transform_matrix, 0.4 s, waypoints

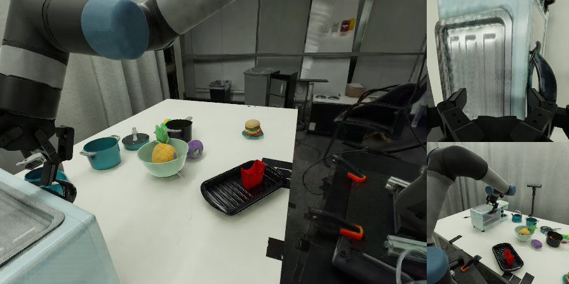R 582 476 232, -7 50 -86, 14 -85 -50, 85. Camera 187 495 421, 53 -71 -46, -81 -59 -4
matrix: 0.988 0.138 -0.071 0.582 0.155 -0.854 0.497 0.476 0.008 -0.502 -0.865 0.232; gripper: 0.085

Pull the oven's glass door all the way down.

matrix: 0.988 0.137 -0.074 0.584 0.155 -0.854 0.496 0.455 0.005 -0.501 -0.865 0.222
